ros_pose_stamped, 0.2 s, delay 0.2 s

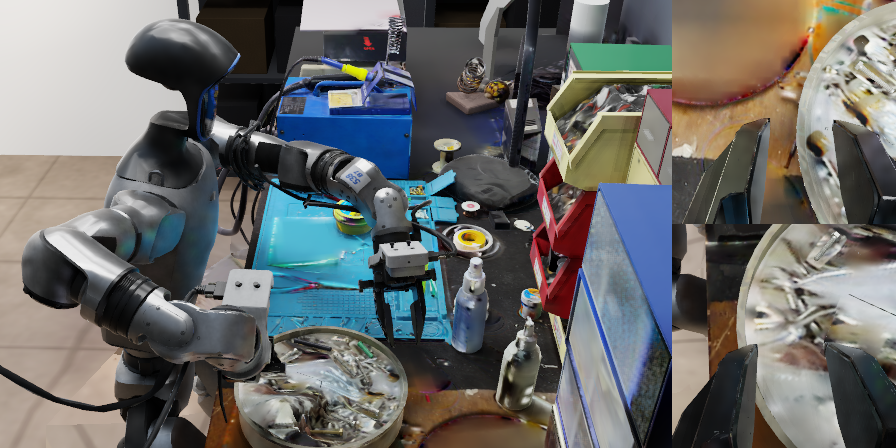R 142 -253 104, 1 64 -77, 100 -3 -1, 28. L 322 -195 99, 14 -74 -66, -98 -18 -1, 28. Camera 269 -923 729, -4 84 -54, 100 4 0
right_pose: {position: {x: 0.1424, y: -0.2533, z: 0.1043}, orientation: {x: -0.677, y: -0.653, z: -0.241, w: 0.238}}
right_gripper: {position: 0.0282}
left_pose: {position: {x: 0.3225, y: -0.1947, z: 0.0993}, orientation: {x: 0.698, y: -0.586, z: 0.318, w: 0.261}}
left_gripper: {position: 0.0279}

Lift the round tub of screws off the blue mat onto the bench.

right_pose: {position: {x: 0.1466, y: -0.2521, z: 0.1080}, orientation: {x: -0.676, y: -0.656, z: -0.244, w: 0.230}}
right_gripper: {position: 0.0294}
left_pose: {position: {x: 0.3188, y: -0.1988, z: 0.1053}, orientation: {x: 0.692, y: -0.586, z: 0.325, w: 0.270}}
left_gripper: {position: 0.0290}
